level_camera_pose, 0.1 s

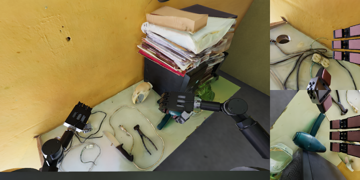R 224 714 432, -61 67 -43, -36 25 90, 48, tips -24 92 160, -28 138 166, -32 163 144, -31 182 117. L -365 808 435, 48 81 35, 57 2 -82, 59, tips -24 -98 157, -22 -157 170, -29 -179 146, -27 -199 119. Base. Camera 901, 0 74 67, 100 0 0
R556678358439567457464525590048t500500500i500500500m500500500r500500500 L409702359548581535557502418059t500500500i500500500m500500500r500500500 B500500500

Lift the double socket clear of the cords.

R554678358440567456462525589046i499499499m499498499r499499499 L405707362545581537560503420059t501500500r501499501 B500500503
